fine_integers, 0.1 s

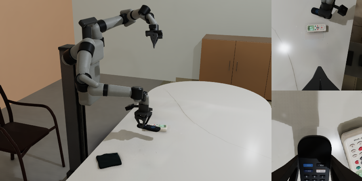R 439 -222 65, -1 1 -100, 16 99 1, 42. L 408 62 456, 16 -53 -83, -98 -20 -6, 0. Camera 918 -1652 822, -32 88 -34, 94 34 0
43911,-22231,6500,-2472,-31161,-182,4168,40751,6226,45583,21089,-17516,6895,0

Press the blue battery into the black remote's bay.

44104,-22027,6843,-2310,-31297,-42,2808,40740,6228,45580,21090,-17518,6892,0
